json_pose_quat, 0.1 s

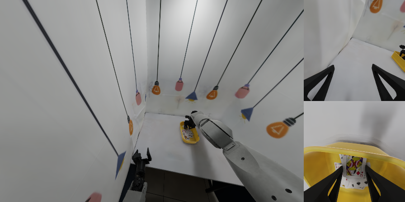R 722 -335 30, -2 16 -99, 1 -99 -16, 54. L 456 133 110, 99 0 -15, 4 -96 28, 90. Base. Camera 153 60 849, 79 0 -61, 0 -100 0
{"right": {"position": [0.722, -0.335, 0.030], "rotation": [0.079, -0.997, -0.005, 0.012], "gripper": 0.054}, "left": {"position": [0.456, 0.133, 0.110], "rotation": [0.093, 0.749, 0.106, 0.647], "gripper": 0.090}, "base": [0.000, 0.000, 0.000]}

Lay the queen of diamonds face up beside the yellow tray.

{"right": {"position": [0.719, -0.337, 0.030], "rotation": [0.079, -0.997, -0.004, 0.012], "gripper": 0.051}, "left": {"rotation": [0.094, 0.749, 0.106, 0.647], "gripper": 0.089}}
